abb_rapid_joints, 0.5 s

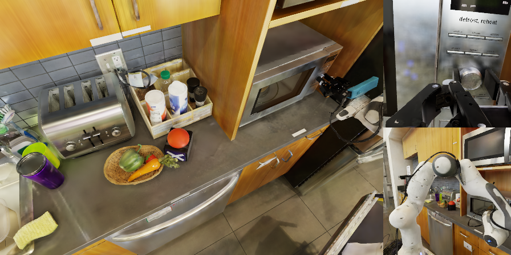R joints -56 27 1 -124 134 111 15, 529 -477 139, 98 -22 0, -22 -97 7, 37. Camera 337 463 769, 46 -38 -81, -64 -77 0
MoveAbsJ [-56.1,27.1,1.4,-123.8,134.1,110.6,15.3], vmax, fine, tool0;
g_MoveTo 36.5;

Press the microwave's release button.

MoveAbsJ [-56.2,27.3,1.5,-123.6,134.2,110.6,15.3], vmax, fine, tool0;
g_MoveTo 45.5;
